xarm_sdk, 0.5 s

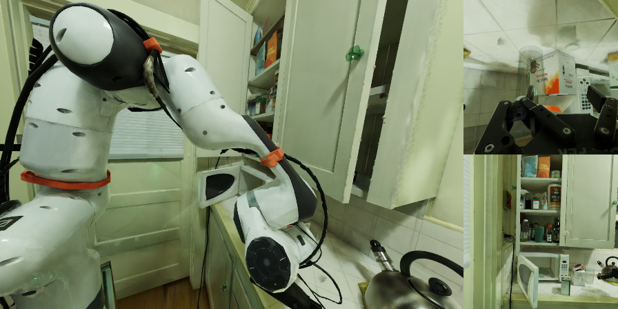R 524 -270 129, 83 19 -52, -22 98 1, 85. Camera 59 -418 496, 71 69 -13, 70 -71 7
arm.set_servo_cartesian([524.0, -270.5, 128.8, 178.6, 58.5, -168.6])
arm.set_gripper_position(813)

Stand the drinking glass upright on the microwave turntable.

arm.set_servo_cartesian([526.4, -297.6, 86.5, 180.2, 62.7, -173.8])
arm.set_gripper_position(810)
